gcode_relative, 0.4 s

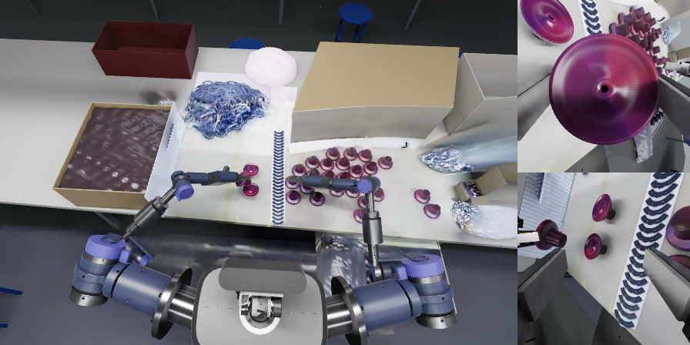R 512 -138 173, 31 78 -55, 27 -63 -73, 62. L 517 111 156, 33 -74 -58, -20 -66 73, 77. Camera -103 4 1314, 50 2 -87, 6 -100 1

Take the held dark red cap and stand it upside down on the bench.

T1 G91 G1 X-1.5 Y-2.1 Z-40.9 A-23.9 B-7.0 C6.2 S62.8
T2 G91 G1 X1.0 Y55.6 Z-47.0 A24.6 B-3.6 C-6.3 S71.9
